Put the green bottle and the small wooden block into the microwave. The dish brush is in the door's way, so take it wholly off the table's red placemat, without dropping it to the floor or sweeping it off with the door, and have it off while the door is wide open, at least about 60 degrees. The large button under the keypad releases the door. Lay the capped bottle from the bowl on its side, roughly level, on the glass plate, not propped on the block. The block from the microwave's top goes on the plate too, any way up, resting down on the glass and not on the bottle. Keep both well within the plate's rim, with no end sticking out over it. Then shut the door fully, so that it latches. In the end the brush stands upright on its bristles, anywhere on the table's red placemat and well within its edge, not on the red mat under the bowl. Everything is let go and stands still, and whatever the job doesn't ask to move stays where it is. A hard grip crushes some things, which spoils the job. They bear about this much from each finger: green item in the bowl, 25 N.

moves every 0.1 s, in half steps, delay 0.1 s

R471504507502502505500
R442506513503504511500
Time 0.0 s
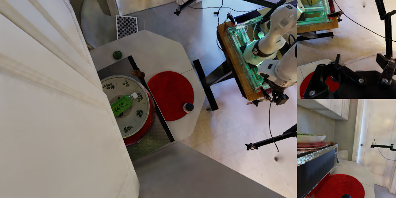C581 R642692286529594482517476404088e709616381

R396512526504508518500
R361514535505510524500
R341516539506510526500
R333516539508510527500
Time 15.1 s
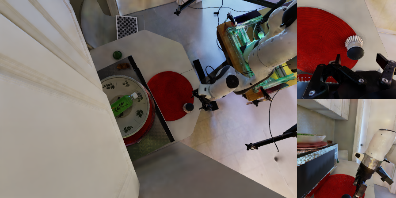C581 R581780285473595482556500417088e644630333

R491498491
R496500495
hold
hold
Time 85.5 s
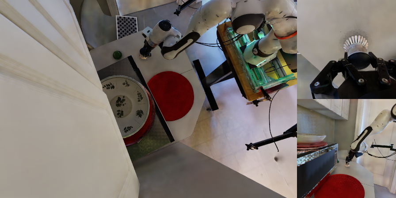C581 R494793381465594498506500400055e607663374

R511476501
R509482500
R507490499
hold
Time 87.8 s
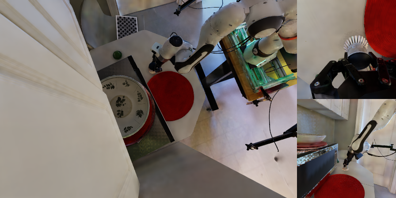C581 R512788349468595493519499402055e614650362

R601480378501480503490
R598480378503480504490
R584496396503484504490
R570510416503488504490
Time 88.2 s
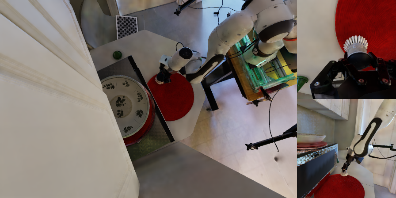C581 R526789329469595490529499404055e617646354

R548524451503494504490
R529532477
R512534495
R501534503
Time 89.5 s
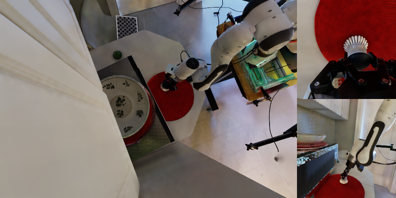C581 R534796320469594489532500405055e617649347

hold
hold
hold
R500500500500500500514
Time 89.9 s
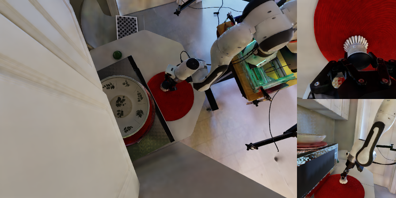C581 R534796320468594489532500405055e617649347

R502500501500500500514
R502500501500500500514
R502500501500500500506
hold
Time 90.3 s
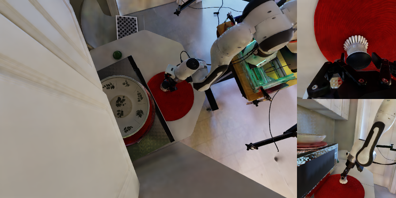C581 R534796320468594489532500405069e617649347

hold
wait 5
R510476503500500500514
R517454507500500500514
R528412511500500500515
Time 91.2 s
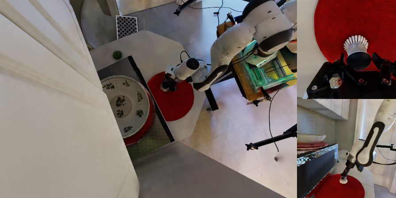C581 R533796320468594489532500405075e618648347

R539376513501500498505
R549350518
R561340523
R574344539499500493500
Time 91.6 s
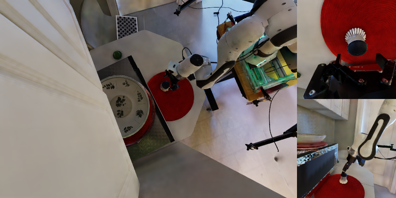C581 R534781321465593489532501405086e625639349

R582352555499500493500
R589366571499498493500
R589376582501498494500
R581398576501496494500
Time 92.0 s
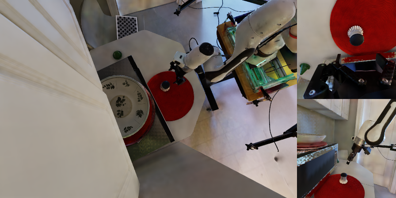C581 R540761327465593489530500405086e640624355

R572414563501494494500
R555444540503492495500
R540466523502492497500
R528484511502492497500
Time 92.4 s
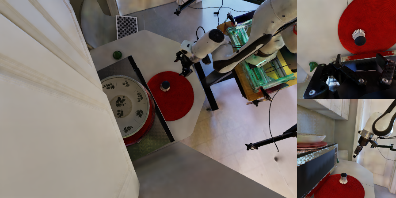C581 R547750335466593489529500404086e652617361

R523492508502492497500
R517494507502492497500
R515492506502494497500
R511490504500496496500
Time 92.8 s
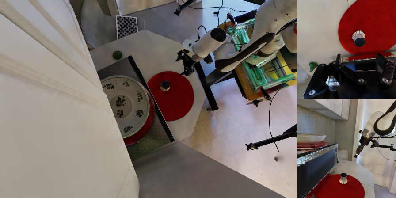C581 R549750336467594490531500405086e655616362

R510492503
R506494501
hold
hold
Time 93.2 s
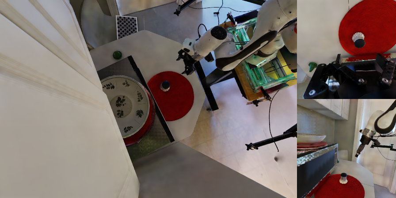C581 R550748337468594489533500405086e656615362

R499502497
R497502498
R497502498
R497502498
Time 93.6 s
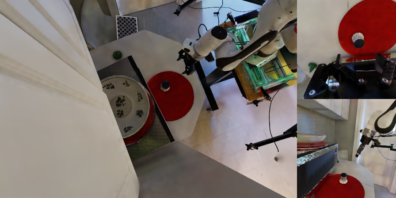C581 R551748337468594489532500405086e657615362

R497502498
R497502498
R497502498
R497502498
R497502498
R497502498
R497502498
R497502498
R497502498
R497502498
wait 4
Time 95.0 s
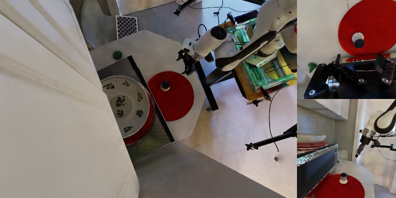C581 R550748337469594489532500405086e656615362

done
